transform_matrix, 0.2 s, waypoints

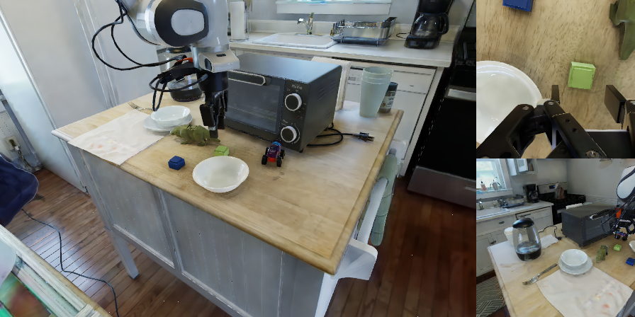R 535 -163 85, -4 -2 -100, 97 26 -4, 51. Camera 22 -557 413, 70 45 -55, 52 -85 -4
matrix: -0.258 0.966 -0.038 0.535 0.966 0.257 -0.021 -0.163 -0.011 -0.042 -0.999 0.085; gripper: 0.051

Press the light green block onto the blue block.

matrix: -0.189 0.982 -0.002 0.542 0.982 0.189 -0.005 -0.165 -0.004 -0.003 -1.000 0.071
